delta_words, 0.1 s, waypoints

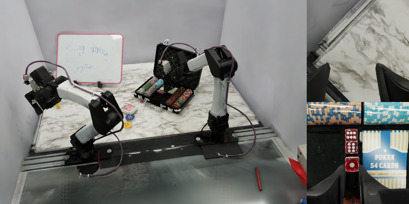R 72 866 1196, -61 69 38, 54 1 84, 17. L -493 759 894, -62 66 42, 57 1 82, 61. Camera 928, 0 63 78, 100 0 0

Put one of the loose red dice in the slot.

R right 2 down 10 near 2 tipnear 1 tipright 1 close 6 L right 1 tipaway 0 open 1
